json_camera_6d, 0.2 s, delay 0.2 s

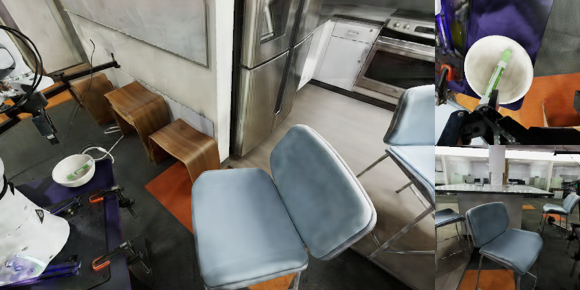R -554 -22 719, 12 82 56, -59 -40 70, 89. Camera 849, -2 -71 -71
{"arm": {"position": [-0.554, -0.022, 0.719], "rotation": [-0.797, 0.416, -0.437, -0.592, -0.398, 0.701], "gripper": 0.089}}

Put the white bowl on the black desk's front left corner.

{"arm": {"position": [-0.552, -0.021, 0.718], "rotation": [-0.795, 0.409, -0.447, -0.596, -0.390, 0.702], "gripper": 0.089}}
